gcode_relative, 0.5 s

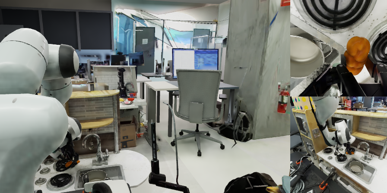R 690 -14 131, 29 -13 -95, 73 67 13, 39. Camera -366 -193 719, 95 -21 -22, -21 -98 0

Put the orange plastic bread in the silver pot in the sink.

G91 G1 X-15.6 Y-29.5 Z1.8 A0.7 B2.2 C-0.2 S0.0
